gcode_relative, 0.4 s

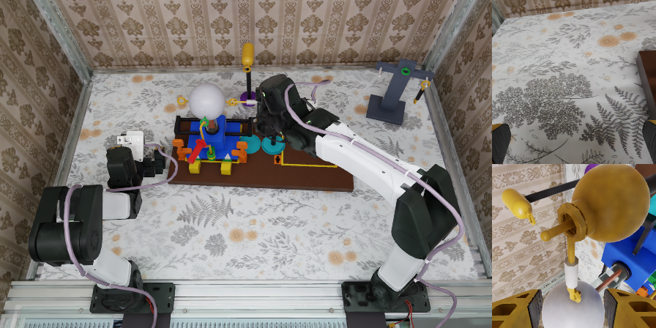R 404 -11 238, 74 35 -58, -62 1 -79, 43. L 385 327 76, 90 9 -43, 5 -99 -10, 93. Camera -171 2 959, 50 3 -87, 0 -100 -3

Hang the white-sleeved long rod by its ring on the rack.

T1 G91 G1 X0.1 Y0.5 Z-0.2 A0.1 B-0.1 C0.2 S44.2
